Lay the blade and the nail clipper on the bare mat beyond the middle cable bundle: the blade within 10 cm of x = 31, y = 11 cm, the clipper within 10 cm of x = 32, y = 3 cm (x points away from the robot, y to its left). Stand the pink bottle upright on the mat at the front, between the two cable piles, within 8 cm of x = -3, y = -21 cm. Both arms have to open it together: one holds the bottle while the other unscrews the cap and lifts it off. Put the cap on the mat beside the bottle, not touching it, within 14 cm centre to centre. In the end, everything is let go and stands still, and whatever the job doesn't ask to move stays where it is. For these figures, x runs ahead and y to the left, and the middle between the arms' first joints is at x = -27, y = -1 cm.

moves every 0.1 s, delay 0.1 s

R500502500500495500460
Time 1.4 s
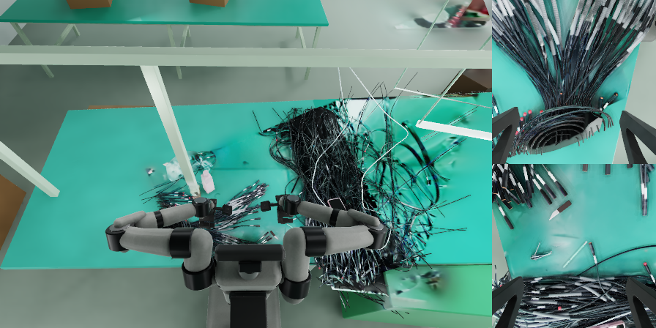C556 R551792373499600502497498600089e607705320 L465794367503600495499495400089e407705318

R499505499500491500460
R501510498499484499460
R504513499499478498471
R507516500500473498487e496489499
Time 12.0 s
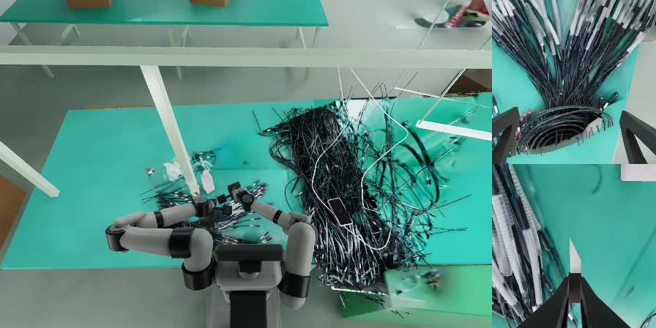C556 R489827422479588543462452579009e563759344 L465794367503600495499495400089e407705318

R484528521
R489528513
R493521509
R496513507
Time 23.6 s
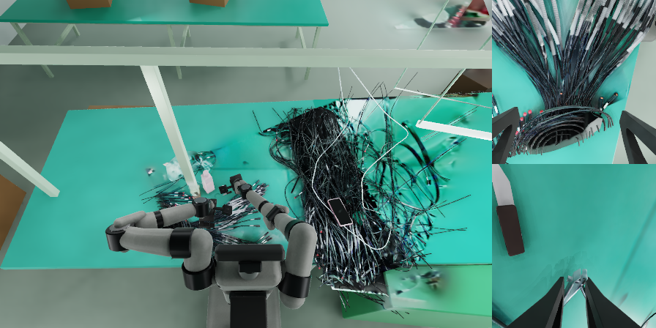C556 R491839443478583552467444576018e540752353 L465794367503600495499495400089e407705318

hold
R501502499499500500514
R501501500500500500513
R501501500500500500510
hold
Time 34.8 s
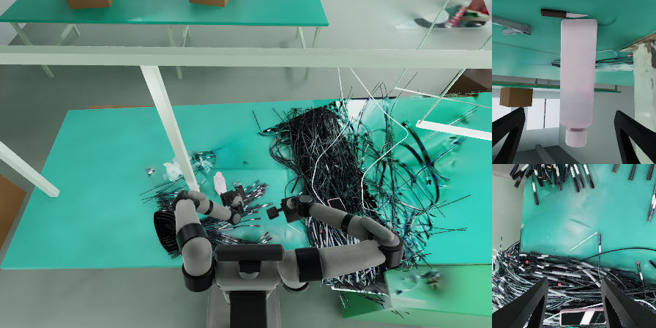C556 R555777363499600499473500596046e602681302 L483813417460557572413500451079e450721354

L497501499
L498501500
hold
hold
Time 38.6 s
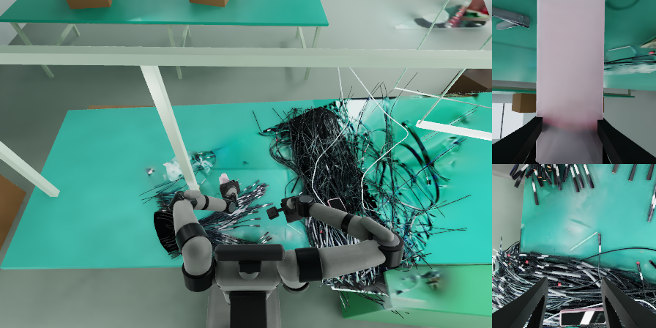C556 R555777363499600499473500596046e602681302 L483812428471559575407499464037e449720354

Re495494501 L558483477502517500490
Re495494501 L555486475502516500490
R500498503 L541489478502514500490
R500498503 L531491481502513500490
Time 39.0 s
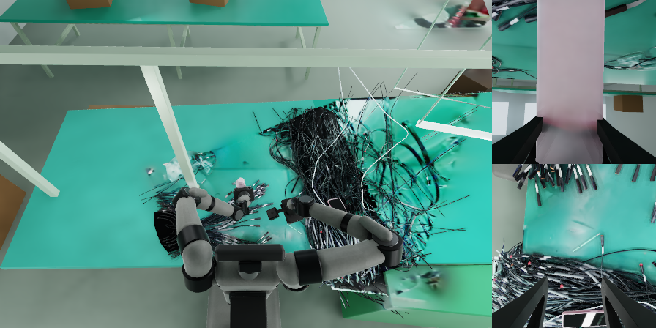C556 R555777363499600499473501596046e601680302 L503809418487560579401499485037e452716355

L529492480502520499490
R500501497 L532493478502527499490
R500501498 L535494473502532499490e490491497
L535494471502534499490e490493497
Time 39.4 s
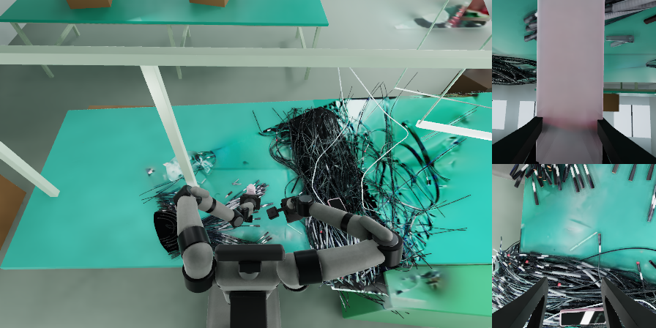C556 R555776363499600499473500596046e601679302 L516808408513559580401500516037e453713355

L534496467501535499490
Re495494501 L534496466501535500490
Re495494501 L535496466501536500490
R500498502 L539495466502537498490e502501501
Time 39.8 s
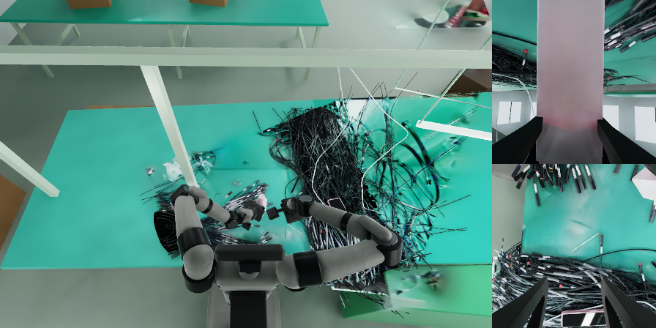C556 R555777363499600498473501596046e600679303 L531809391553560560425501566037e452711354

R499498503 L537496466502536498490e502506501
L534498466501534499490
L529502466500532500490
L533499466500531499490
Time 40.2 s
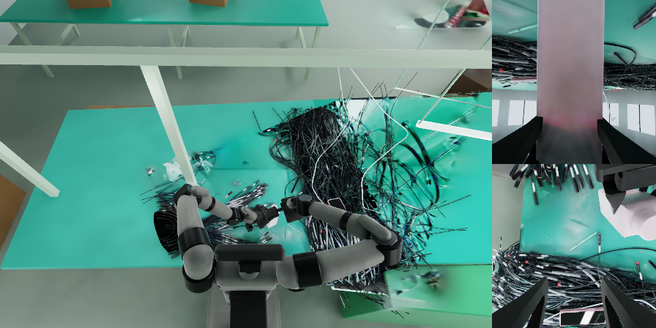C556 R555776364499600500473500596046e600678303 L544809377575560528465500594037e455712355

L528500472500525498490e511513503
L521503477501520499490e506516502
R501511500 L515513480500510498490
R501521500 L510523481500504499490
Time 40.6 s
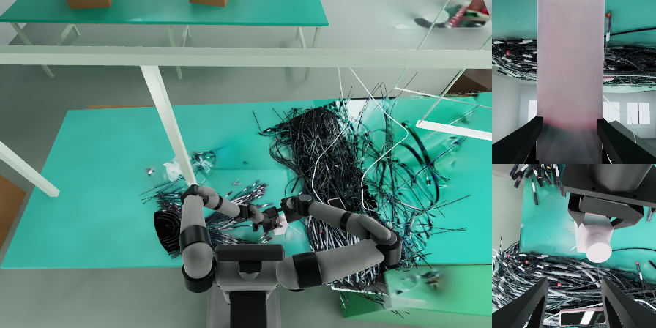C556 R555777364499600500473500596046e600678304 L553810369581558508490500600037e459716356

R502534498 L508523484
R502541497e498512529 L506518490
R502534497500500499500e497511525 L505511497
R500524498 L504508502
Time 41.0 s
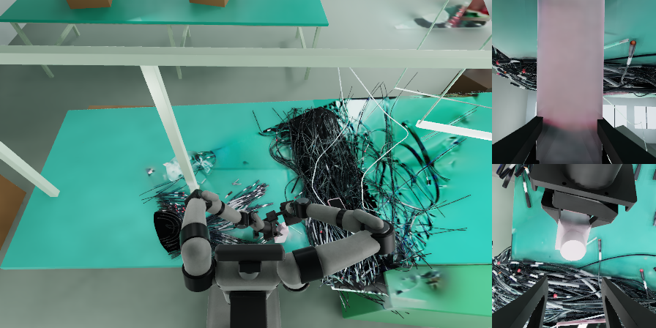C556 R556791363499600500473500596046e599682311 L554819363581559505494501600037e461724356

R499511500 L502506502
R501505500 L500504501
L499503501
L500503501
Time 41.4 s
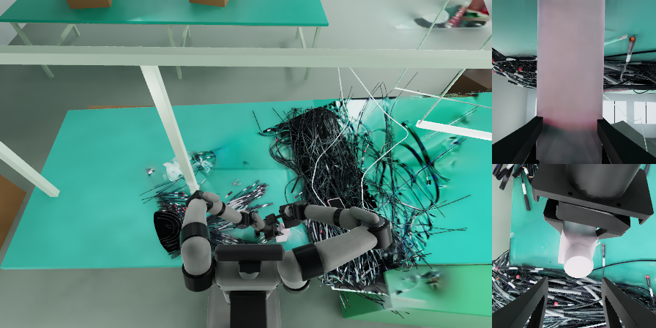C556 R556793363499600500473500596046e599683315 L555819364582557505493500600037e462725356

L499503501
L499503501
L499503501
L499503501
L499503501
L499503501
L499503501
L499503501
L499503501
R500506501 L499503501
R500512502 L499503501
R501520501 L499503501
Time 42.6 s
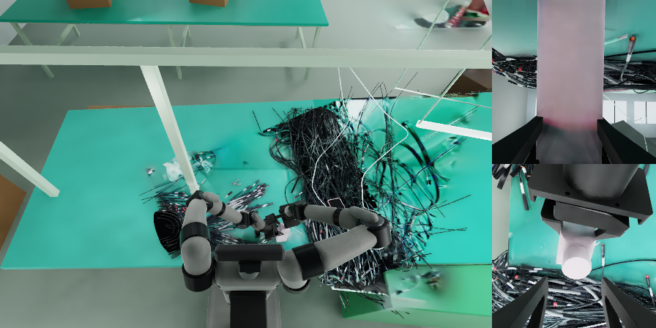C556 R556795364499600500473499596046e599685317 L555819364582557505494500600037e462725356

R500523500 L499503501
R500519499 L499503501
R499514499 L499503501
R499507501500500500495 L499503501
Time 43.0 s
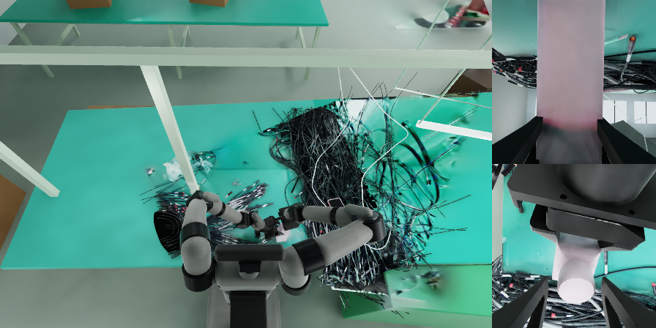C556 R556802364499600500473500596046e599688321 L555819364582557505494500600037e462725356

R500503500500500500495 L499503501
R500500500500500500495 L499503501
L499503501
L498503501
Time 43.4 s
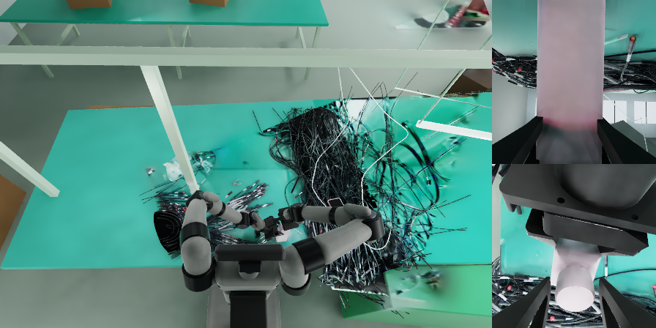C556 R556803364499600500473500596041e599689322 L556819364582557505494500600037e462725356

L499503501
R500500500500500500492 L499503501
R500499500500500500492 L499503501
R500499500500500500485 L499503501
R500500500500500500485 L498503501
R500500499499500500485 L498503501
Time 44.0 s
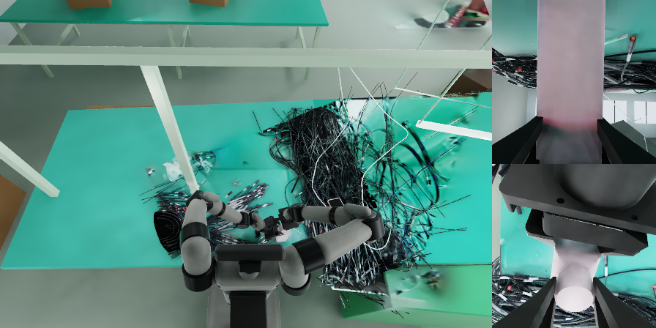C556 R556803364499600500473500596030e599689322 L556819364582557505494500600037e462725356

R500500500500500500485 L498503501
R500500500500500500492 L498503501
R500500500500500500492 L498503501
R500500499500500500492 L498502501
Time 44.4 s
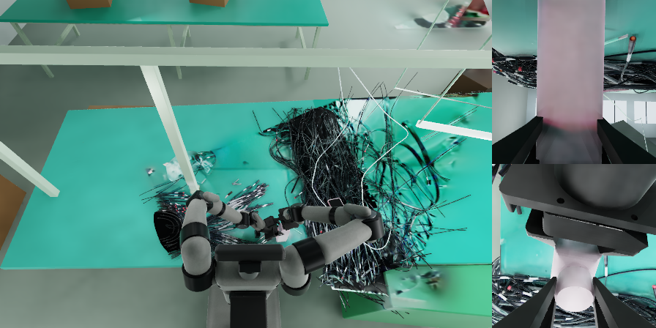C556 R556803364499600500473500596030e599689322 L556819364582557505494500600037e462725356

L498502501
L499503501
L499502500
L499502501
L498503501
L498503501
L498502501
L499502501
L499502500
L499503500
L498502501
L498502501
R500500500500493500490 L498502501
R499500500500486500490 L499502500
R500500501499477500490 L499502500
R500500501500470500490 L499502500
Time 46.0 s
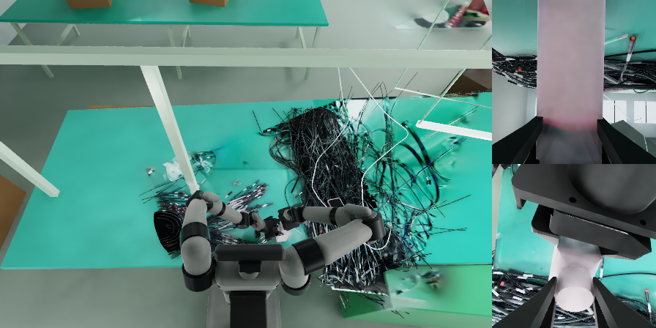C556 R556803364499600500456499590030e598688321 L556819364582557505493500600037e462725356

R501500501500466500490 L498502500
R501500500500464499490 L498502500
R501500501500463499490e499501502 L499502500
R501500501499464499490e500503504 L499502500
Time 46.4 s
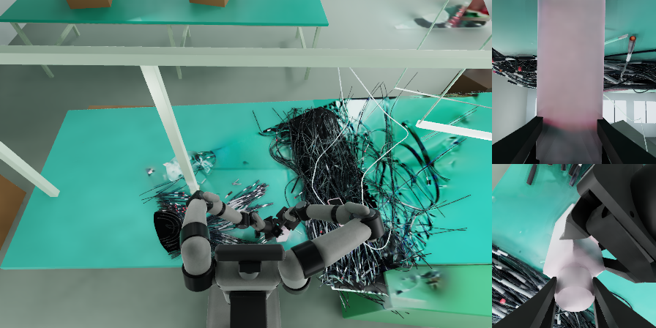C556 R556803364499600501418499557030e596686322 L556819364582557505493500600037e462725356

R500500501499467500490 L499502500
R501501501500468500490 L498502501
R501500501500473500490 L498502500
R501499501500478500490 L499502500
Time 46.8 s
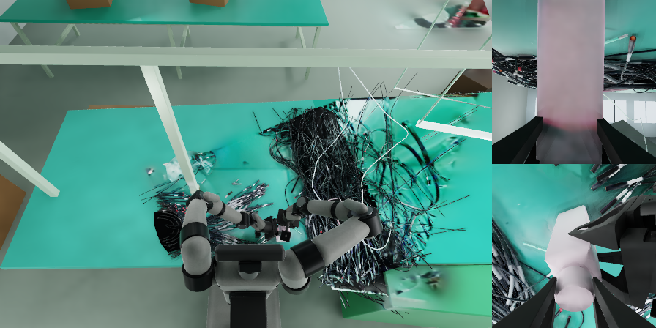C556 R556803364499600500401499516030e595686324 L556819364582557506493500600037e462725356

R501498501500479500490 L499502500
R501497501500479500490e499502504 L499502500
R501498501499479499490e500503504 L499502500
R500498501500480500490 L499502500
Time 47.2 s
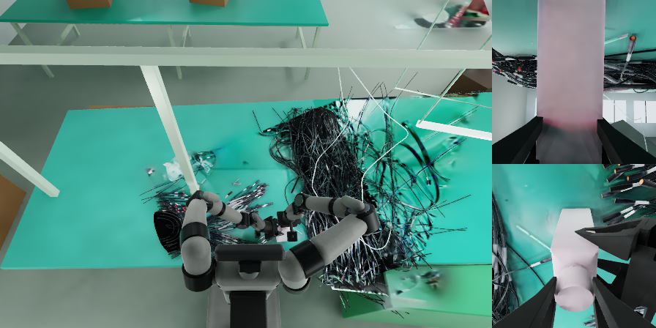C556 R556802364500600500401500489030e594686326 L556819364582557506493500600037e462725356

R501498501500480500490 L498502501
R501497501500480500490 L498502500
R501497500499480499490 L498502500
R501497501499481499490 L499502500
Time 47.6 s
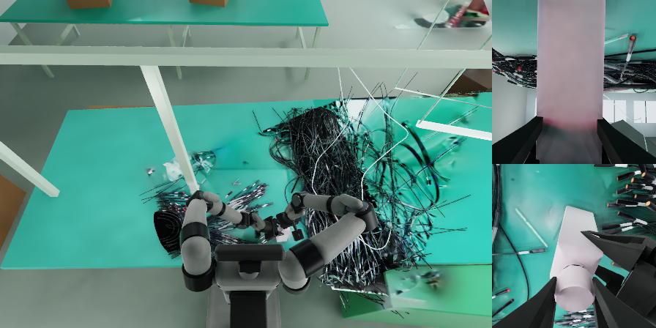C556 R556802364500600500409500458030e593686328 L556819364582557506493500600037e462725356

R500498501500489500490 L499502500
R500499501500497500490 L499502500
R501500501 L499502500
L498502500
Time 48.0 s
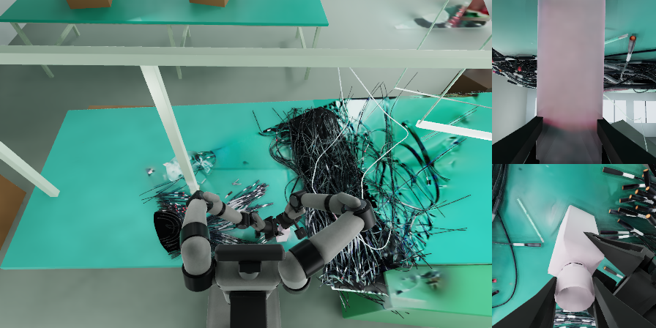C556 R556801364500600499414500449030e592685328 L556819364582557506493500600037e462725356

L498502500
L499502500
L499502500
L499502500
L498502500
L498502501
L499502500
L499502500
L499502500
R501491501 L498502500
R501482500 L498502501
R505474495 L499502500
R508472489 L499502499
R515485470 L499502500
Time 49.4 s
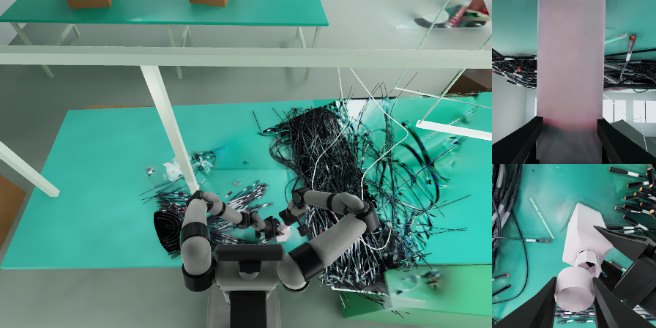C556 R561792366502600502413503452030e593681322 L556819364582557506493500600037e462725356

R523501453498497502490 L498502500
R525522453498498502490 L498502500499500501540
R516534462499499503490e519519482 L499502500499500501540
R500551477499498503490e516533510 L500499500500500500536
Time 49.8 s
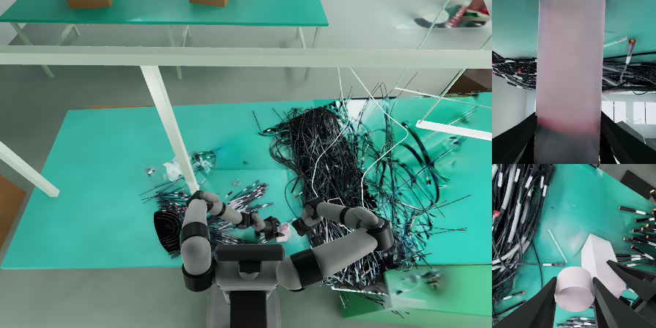C556 R574798354503600502414504450030e598683314 L555821364581558506493500600066e462725356

R491566481497499503490 L502496501500500499516
R490572487497499502490 L502497500500500499505
R500569497 L501498500
R498558496 L494495500
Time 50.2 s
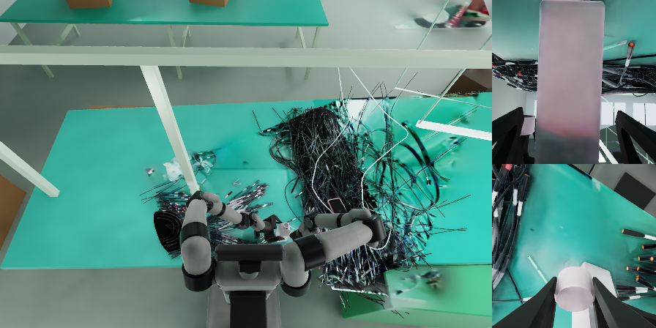C556 R573824350500600500413500450030e600697323 L555821364581558506493500600081e461725356

R496550494 L487492500
R496536496e500532510 L474486500
R498527498e500525505 L465483500
R499519496 L464483502e471478495
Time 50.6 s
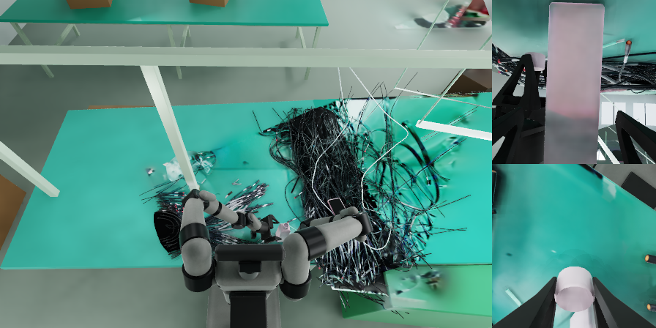C556 R571838350499600500414499449030e599709330 L547816362581558505493501600081e457720355

R503516494 L467484502e473481494
R499509497 L477488500
R498504499 L484491500
R499501501 L492495498
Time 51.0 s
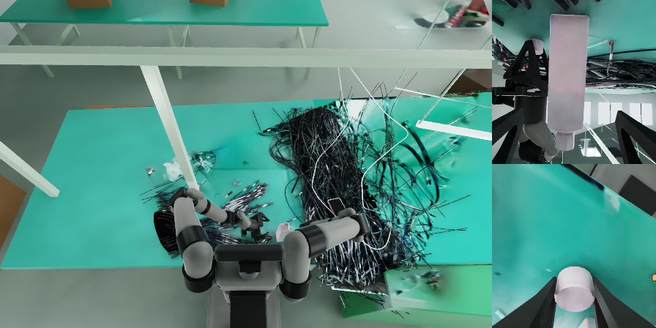C556 R572842348500600499414499449030e599713331 L538812364581558507491500600081e449715354

L498496497
L500498497
L500498497
L500499497
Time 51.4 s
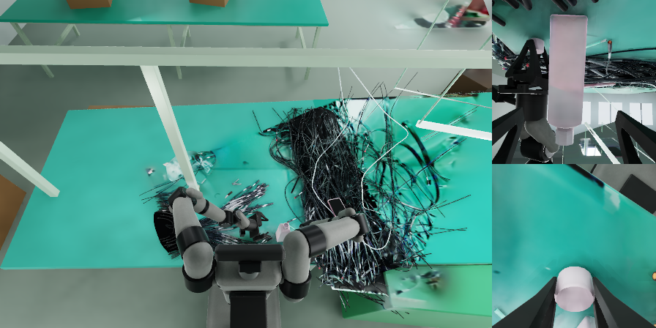C556 R572842348500600499414499449030e599713331 L536812364581558507491500600081e448713353

L500499497
L500499498
hold
hold
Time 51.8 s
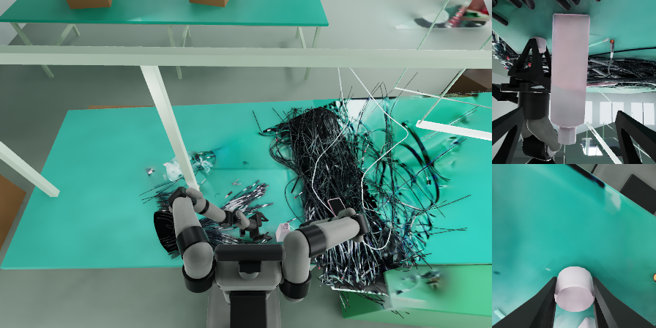C556 R572842348500600499414500449030e599713331 L537811363581558506492500600081e448713353

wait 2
R500500500500500500516
R500500500500500500516
R500500500500500500513
hold
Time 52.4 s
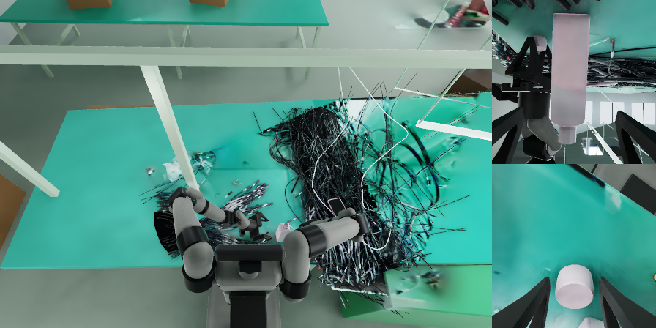C556 R572842348500600499414500449043e599713331 L537811363581558506492500600081e448713353

hold
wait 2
R500493499
R500486500
R499473498
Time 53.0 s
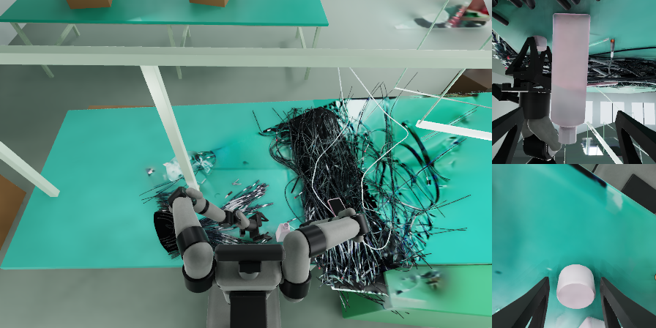C556 R574841350502600501413502450044e599711330 L537811363581558506492500600081e448713353

R493462494
R494460491498499503500
R500462493
R501469491
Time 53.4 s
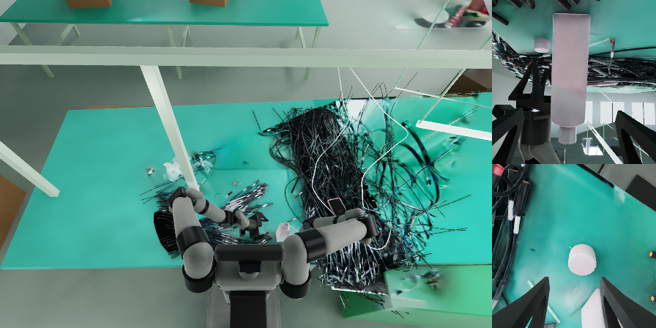C556 R577827350503600501413503450044e601702325 L537811363581558506492500600081e448713353

R498476490499499503500
R492486491499499503500
R489493493499498503500
R487497493498498503500
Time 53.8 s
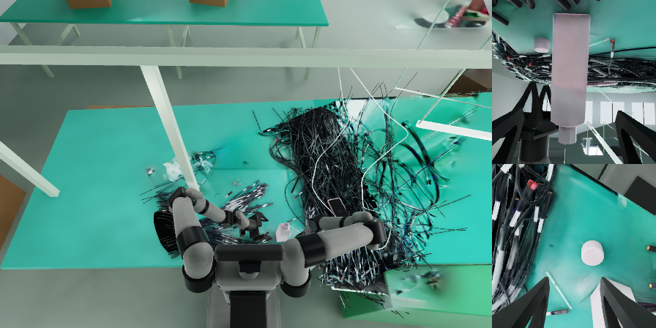C556 R581822349503600502413503451044e602696320 L537811363581558506492500600081e448713353

R486498492498498503500
R486498492498499503500e503502497
R486498493498499503500
R491499496
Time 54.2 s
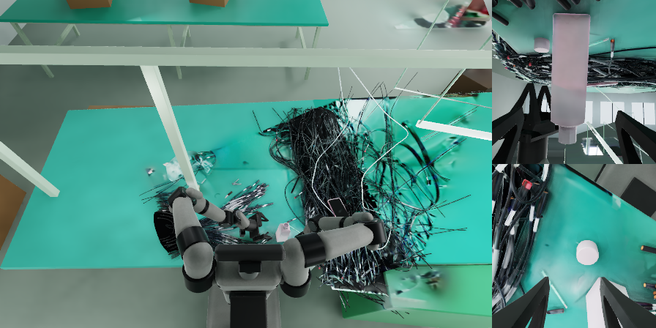C556 R578821348501600501414501450044e603696319 L537811363581558506492500600081e448713353

R496500496
R496499498
R498500498
hold
